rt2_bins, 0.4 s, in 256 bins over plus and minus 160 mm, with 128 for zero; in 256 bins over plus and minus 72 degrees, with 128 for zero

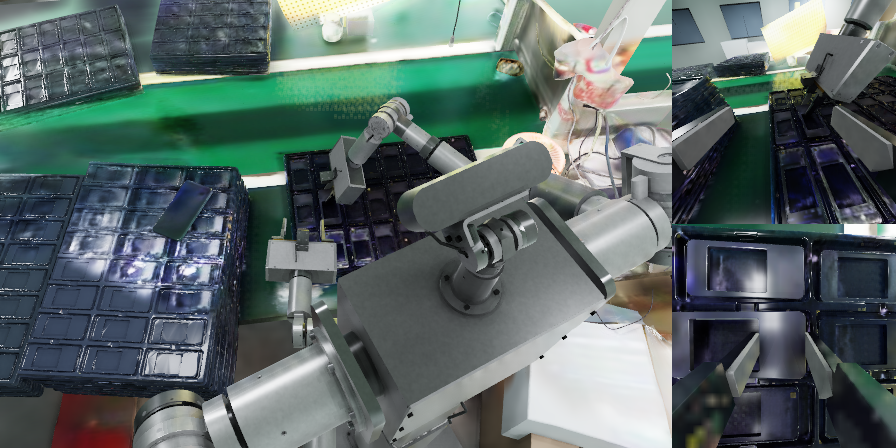R 560 -80 57, 19 36 -92, 94 -32 6, 35. L 438 46 169, 87 -42 -26, -46 -89 -9, 80. Camera -147 253 1211, 46 -23 -86, -45 -89 0

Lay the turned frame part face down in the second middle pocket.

0 129 127 123 127 128 128 178 128 128 128 128 128 128 0
